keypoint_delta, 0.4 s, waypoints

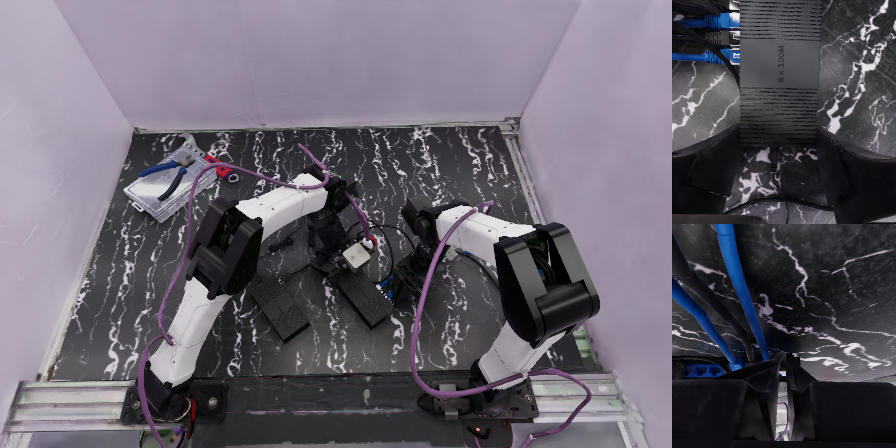R 141 825 334, -15 98 -14, 63 -2 -78, 6. L 23 818 381, 43 70 -57, -79 -2 -62, 65. Camera 843, 0 84 53, 100 0 0

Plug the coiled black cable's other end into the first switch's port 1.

R497498497499498493492498502 L500506507529503522486499493
